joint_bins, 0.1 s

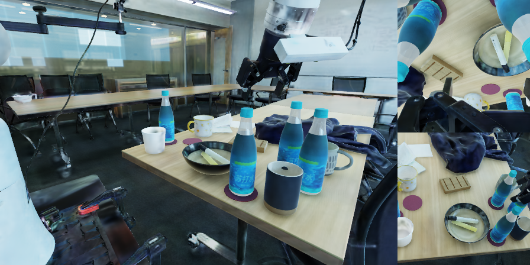R joints -19 1 3 -129 37 131 -109, 553 -61 252, 24 41 -88, -92 39 -7, 90. Camera 91 -380 325, 60 74 -30, 78 -62 0

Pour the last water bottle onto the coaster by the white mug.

124 130 125 129 137 125 122 255
